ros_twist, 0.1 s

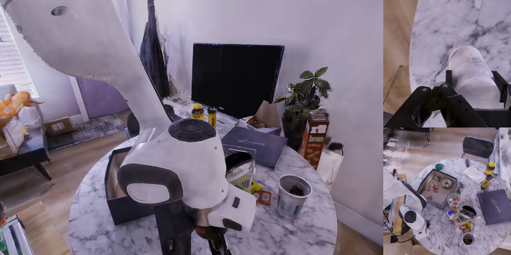R 365 -294 103, 11 -8 -99, 52 85 -1, 52. Camera 140 -434 571, 67 59 -45, 65 -76 -4

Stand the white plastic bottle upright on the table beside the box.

twist: {linear: {x: 0.005, y: -0.009, z: -0.041}, angular: {x: 0.00, y: 0.00, z: 0.00}}
gripper: {position: 0.013}
